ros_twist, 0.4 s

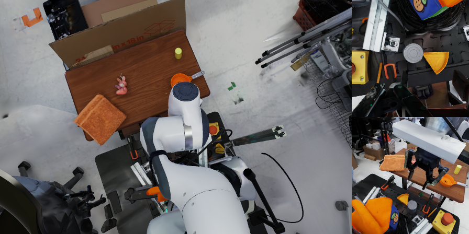R 269 -60 173, -23 12 -97, 10 99 10, 60. Camera 186 -17 1154, 16 -6 -99, -33 -94 0

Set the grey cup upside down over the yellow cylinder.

twist: {linear: {x: -0.040, y: 0.000, z: -0.137}, angular: {x: -0.11, y: 0.01, z: -0.11}}
gripper: {position: 0.059}
